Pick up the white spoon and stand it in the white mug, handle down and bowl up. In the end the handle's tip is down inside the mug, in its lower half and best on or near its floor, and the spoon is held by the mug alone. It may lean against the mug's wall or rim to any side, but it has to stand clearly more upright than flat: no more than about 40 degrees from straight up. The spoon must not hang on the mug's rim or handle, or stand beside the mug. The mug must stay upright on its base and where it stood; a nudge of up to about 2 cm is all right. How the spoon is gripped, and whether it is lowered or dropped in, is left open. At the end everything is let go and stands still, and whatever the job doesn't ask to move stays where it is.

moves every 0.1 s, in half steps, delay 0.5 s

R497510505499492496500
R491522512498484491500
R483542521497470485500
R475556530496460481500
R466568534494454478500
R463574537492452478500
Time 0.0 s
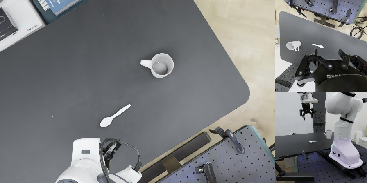C586 R478740215511599508437513423088e561628146

R462576537492450478500
R462576537490450478500
R462576535492450478500
R462574535492450478500
R462576533492450478500
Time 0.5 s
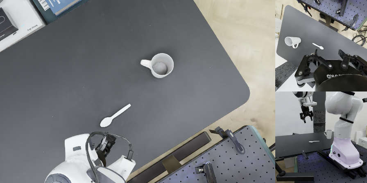C586 R477748218519598509454517413088e554628154

R462576533493450476500
R465576531493450476500
R467576530491450476500
R469574530491450476500
R471572531493450474500
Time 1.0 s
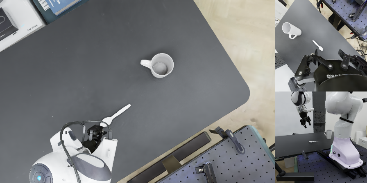C586 R473762223531594513485518403088e540631168

R475572533494450472500
R479566532494454472500
R484548527496466479500
R488540526498470481500
R490532527497472483500
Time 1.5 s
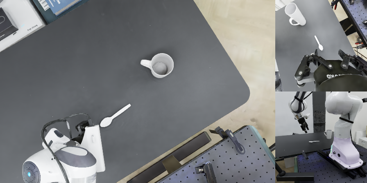C586 R469776228538590520519514403088e528638181

R493526525499474484500
R493522523499478485500
R495516522501482486500
R496512520501484488500
R498510520501486488500
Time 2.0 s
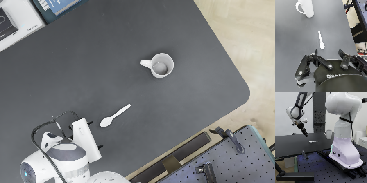C586 R466788231543586527543507410088e519646188

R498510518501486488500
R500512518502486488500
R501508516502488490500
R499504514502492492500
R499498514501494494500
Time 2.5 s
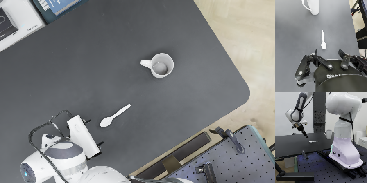C586 R465793233544585530554502416088e515650191

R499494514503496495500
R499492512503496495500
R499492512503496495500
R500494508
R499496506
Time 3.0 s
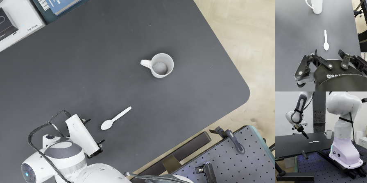C586 R465796234545583532558500419088e513652192

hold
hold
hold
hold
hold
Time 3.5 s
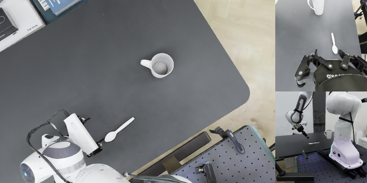C586 R465795235546582534560500420088e513652192

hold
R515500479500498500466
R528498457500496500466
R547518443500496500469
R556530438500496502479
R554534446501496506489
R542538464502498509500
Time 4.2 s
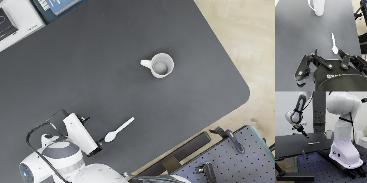C586 R465795235546582534560500420087e512653192

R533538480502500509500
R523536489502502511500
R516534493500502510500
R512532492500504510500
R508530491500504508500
